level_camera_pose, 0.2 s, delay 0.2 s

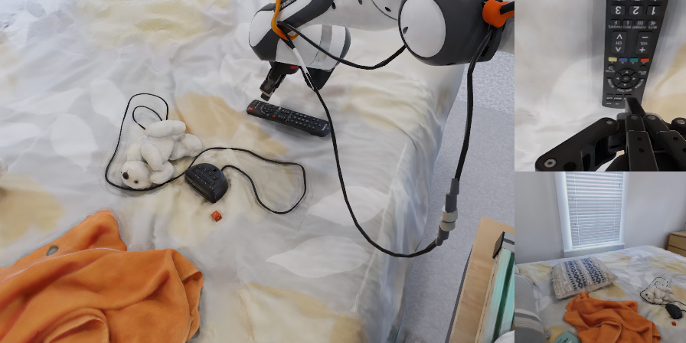R 22 782 925, -31 94 15, -45 -1 -89, 0. Camera 840, 0 75 66, 100 0 0
R505695481469594515455499411000

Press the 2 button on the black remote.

R521697474468594513455497411000
